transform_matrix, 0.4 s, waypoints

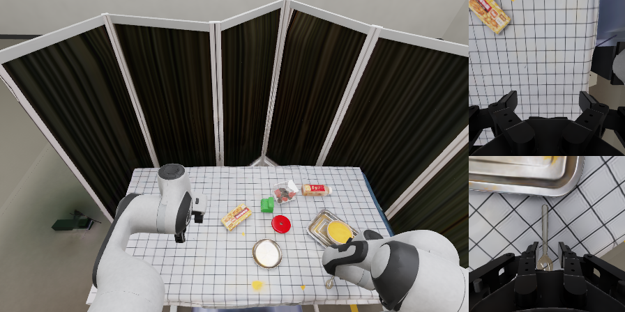R 267 -383 46, -4 3 -100, -65 -76 0, 28. L 329 250 303, -1 3 -100, -100 1 1, 85. Camera -63 78 1123, 68 0 -74, 2 -100 2
right matrix: 0.763 -0.646 -0.036 0.267 -0.645 -0.763 0.028 -0.383 -0.046 0.002 -0.999 0.046; gripper: 0.028
left matrix: -0.009 -1.000 -0.008 0.329 -1.000 0.008 0.027 0.250 -0.027 0.008 -1.000 0.303; gripper: 0.085

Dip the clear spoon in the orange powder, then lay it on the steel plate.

right matrix: 0.762 -0.647 -0.043 0.272 -0.646 -0.763 0.028 -0.379 -0.051 0.007 -0.999 0.015; gripper: 0.026
